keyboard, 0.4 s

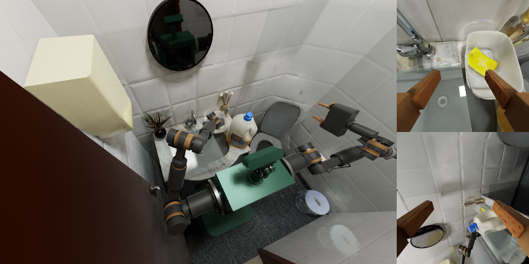R 662 625 512, -33 38 86, 9 92 -37, 72. L 97 919 641, -7 77 63, 97 -9 21, 53. Camera 1071, 0 86 51, 100 0 0

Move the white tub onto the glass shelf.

L> d2 f2 w8 k1 x1
